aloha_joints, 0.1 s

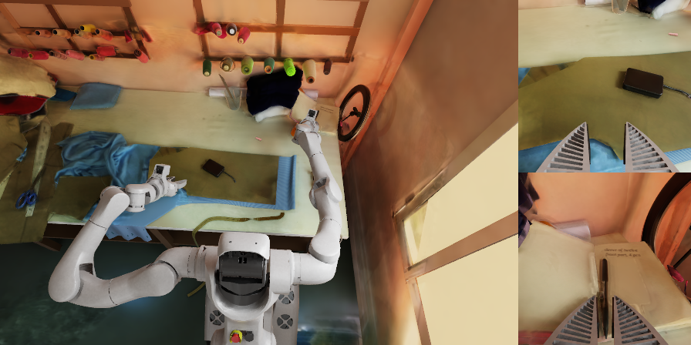R joints 11 -18 -43 -48 69 -33 -45, 870 -291 48, 75 -28 -60, -35 -94 0, 19. L joints 111 68 -76 -136 -119 63 34, 419 345 120, 63 -12 -76, -19 -98 0, 47. Camera -188 -49 1220, 52 3 -85, 6 -100 0
[1.933, 1.190, -1.328, -2.381, -2.079, 1.099, 0.594, 0.39, 0.185, -0.308, -0.744, -0.836, 1.212, -0.580, -0.787, 0.16]

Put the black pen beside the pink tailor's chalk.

[1.933, 1.190, -1.328, -2.381, -2.079, 1.099, 0.594, 0.41, 0.182, -0.305, -0.748, -0.827, 1.214, -0.574, -0.776, 0.17]
